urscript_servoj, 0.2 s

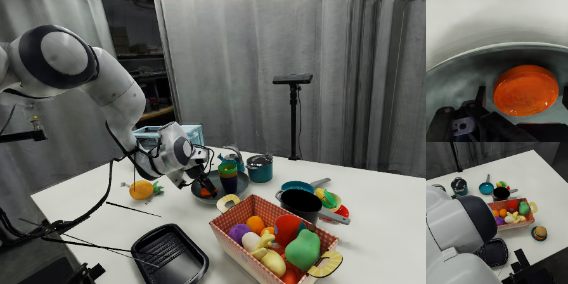R joints 14 46 -6 -105 -28 169 56, 689 110 9, 33 -10 -94, 31 95 0, 88. Camera 175 -469 486, 67 67 -32, 66 -74 -15
servoj([0.2523, 0.8109, -0.1113, -1.8310, -0.4893, 2.9414, 0.9697])
rq_move(0)

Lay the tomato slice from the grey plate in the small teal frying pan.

rq_move(12)
